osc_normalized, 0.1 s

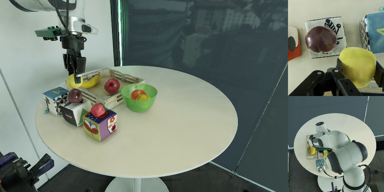R 475 121 136, -20 -8 -98, 15 98 -11, 50. Camera 156 -412 387, 73 48 -49, 56 -83 3

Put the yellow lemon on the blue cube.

[-0.039, 0.055, -0.010, 0.005, 0.035, 0.031, 0.78]
